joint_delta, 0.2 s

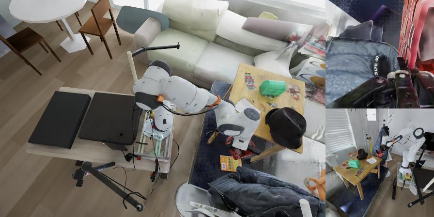R joints 16 -21 -31 -143 -27 133 64, 453 -157 574, 14 -18 -97, 87 49 4, 3. Camera 68 -441 1499, -7 47 -88, 99 15 0

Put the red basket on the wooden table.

R502497571605535374596497
